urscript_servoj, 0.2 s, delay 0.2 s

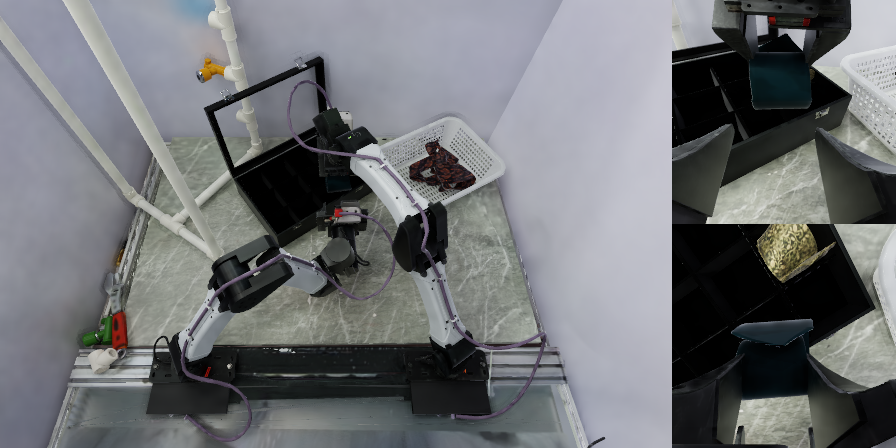R joints 32 134 135 -58 16 23, 485 -43 161, 59 4 -81, 7 -100 0, 52. L joints -60 129 66 76 -64 12, 383 -48 142, 99 7 10, 7 -100 1, 74. Camera -156 -20 969, 50 -2 -86, -1 -100 2
servoj([0.5606, 2.3305, 2.3487, -1.0150, 0.2765, 0.4055]) # right
rq_move(106) # right
servoj([-1.0441, 2.2429, 1.1510, 1.3349, -1.1092, 0.2131]) # left
rq_move(43) # left

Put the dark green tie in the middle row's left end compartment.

servoj([0.5597, 2.3316, 2.3433, -1.0084, 0.2737, 0.4050]) # right
rq_move(136) # right
rq_move(42) # left
